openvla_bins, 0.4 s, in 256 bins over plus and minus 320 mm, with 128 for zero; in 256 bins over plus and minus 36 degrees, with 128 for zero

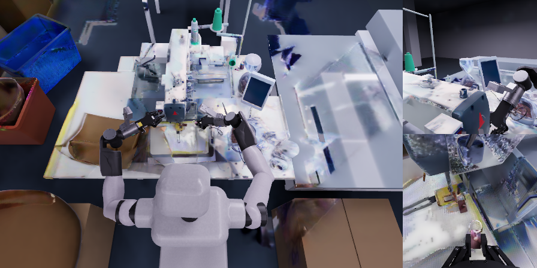R -19 -67 1337, -72 4 70, 37 -82 43, 15. L -207 -100 1144, 82 -46 35, 57 74 -37, 19. Camera 1208, 1 -45 -89

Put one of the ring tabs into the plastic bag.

132 128 128 128 128 128 10 128 128 128 128 128 128 72
